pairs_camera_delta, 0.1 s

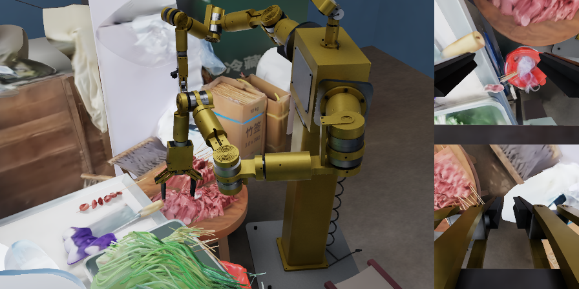R -150 -199 2294, -1 84 55, -16 -54 82, 19. L -138 186 1792, -8 85 53, 96 -7 26, 90. Camera 1369, 0 -83 -56

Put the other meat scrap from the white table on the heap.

R: position x=+0 y=+0 z=+0 rotation rx=+0.0 ry=-0.1 rz=+0.0 grip=-1 | L: position x=-10 y=+8 z=-96 rotation rx=-1.9 ry=-3.6 rz=-2.7 grip=+1
